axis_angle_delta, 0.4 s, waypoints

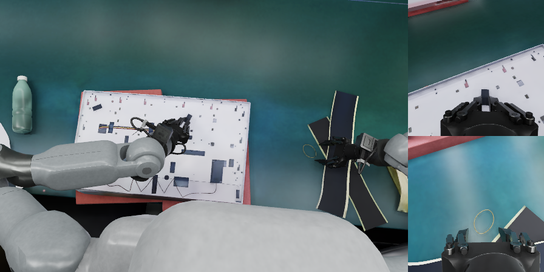R 333 -381 32, 10 40 -91, 97 -24 0, 58. L 386 79 110, 62 -25 -75, -40 -91 -2, 14. Camera 115 -2 1073, 22 2 -97, 9 -100 0

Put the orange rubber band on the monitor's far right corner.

right position: 1.0 2.1 -2.4; rotation: 0.73 0.41 0.55 0.7; gripper: 5.9
left position: 0.0 0.0 0.0; gripper: 0.0
